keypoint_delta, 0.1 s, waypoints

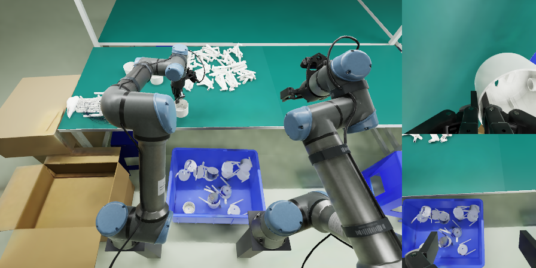R 357 599 573, -1 88 48, 100 2 -1, 88. L -130 919 863, -12 98 -14, 50 -6 -86, 5. Camera 1726, 1 82 57, 100 -1 0

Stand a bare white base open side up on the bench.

L498511540498500507503500498
